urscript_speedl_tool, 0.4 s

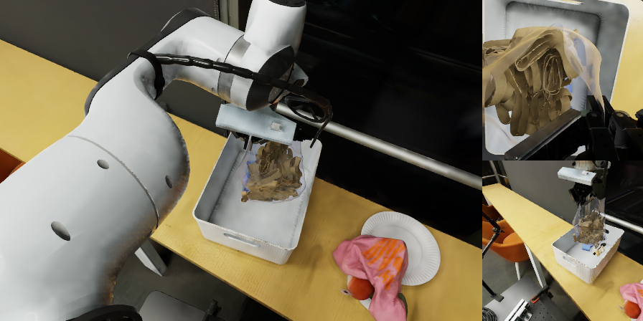R 13 555 444, -13 99 3, -97 -13 22, 7. Camera 918, -1 81 58, 100 1 0

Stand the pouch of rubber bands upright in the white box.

speedl(in_tool([0.013, 0.029, 0.110, 0.00, -0.01, 0.03]), a=5)
rq_move(254)
